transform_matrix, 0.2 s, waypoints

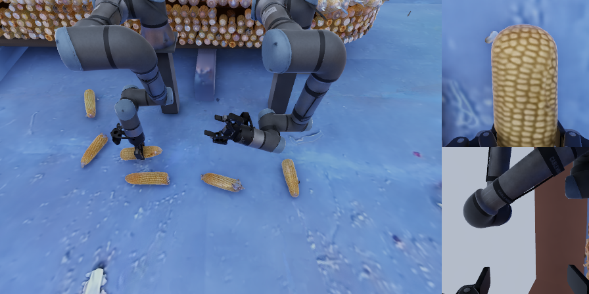R -457 61 367, -5 90 43, -2 43 -90, 87. L -347 399 35, 0 0 -100, 99 10 0, 58. Camera -1083 25 1047, 61 -1 -79, 0 -100 1
right matrix: 0.999 -0.022 -0.048 -0.457 0.053 0.434 0.900 0.061 0.001 -0.901 0.434 0.367; gripper: 0.087
left matrix: -0.102 0.995 0.003 -0.347 0.995 0.102 -0.003 0.399 -0.004 0.002 -1.000 0.035; gripper: 0.058

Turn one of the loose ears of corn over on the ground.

right matrix: 0.999 -0.020 -0.049 -0.456 0.053 0.440 0.896 0.061 0.004 -0.898 0.441 0.368
left matrix: -0.099 0.995 0.000 -0.347 0.995 0.099 0.004 0.399 0.004 0.000 -1.000 0.025; gripper: 0.017
